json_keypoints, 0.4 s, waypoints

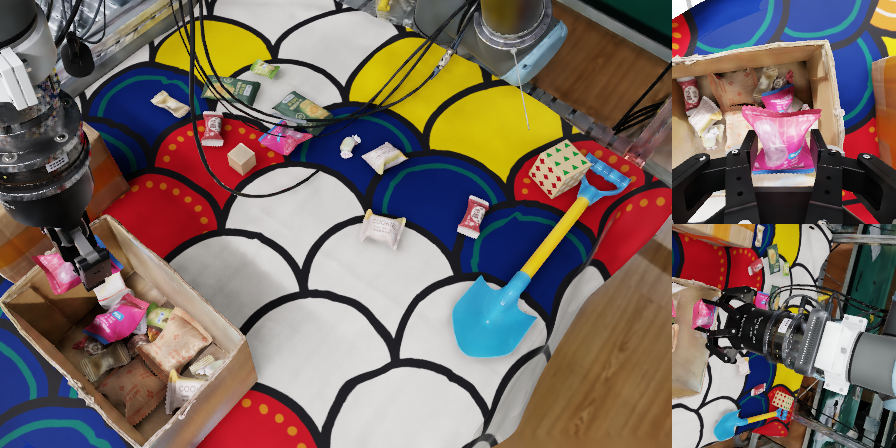R 732 -26 194, 14 0 -99, -17 -99 -2, 48. Camera 784 327 744, -41 -28 -87, -62 79 4
{"arm": {"points": [715.3, -25.9, 312.5, 738.2, 7.3, 194.4, 726.7, -60.1, 193.0]}}

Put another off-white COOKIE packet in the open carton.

{"arm": {"points": [717.9, -22.4, 300.8, 741.8, 18.9, 182.8, 727.4, -64.9, 181.2]}}
